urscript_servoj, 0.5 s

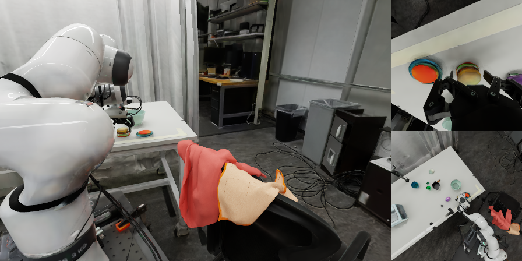R joints 53 59 16 -68 -21 136 21, 721 -361 22, 16 -11 -98, 60 80 1, 88. Camera -387 -27 456, 73 -58 -36, -62 -78 0
servoj([0.9251, 1.0347, 0.2756, -1.1885, -0.3749, 2.3723, 0.3701])
rq_move(1)

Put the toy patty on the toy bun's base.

servoj([0.9325, 1.0346, 0.2634, -1.1943, -0.3815, 2.4000, 0.3777])
rq_move(128)
